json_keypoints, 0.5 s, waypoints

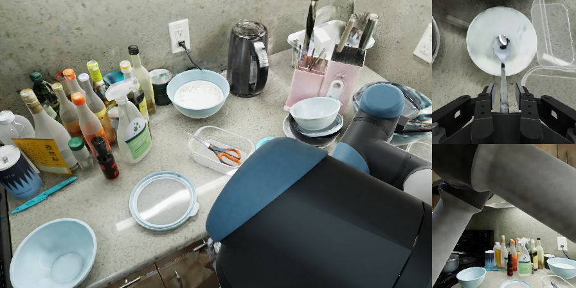R 439 -564 106, 3 -33 -94, -90 -42 11, 30. Camera 143 2 766, 60 -26 -76, -39 -92 0
{"arm": {"points": [434.7, -524.8, 219.5, 461.2, -553.6, 103.4, 416.4, -574.5, 109.0]}}

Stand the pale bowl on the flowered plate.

{"arm": {"points": [543.7, -512.3, 305.9, 566.7, -539.1, 188.5, 516.5, -540.5, 189.7]}}
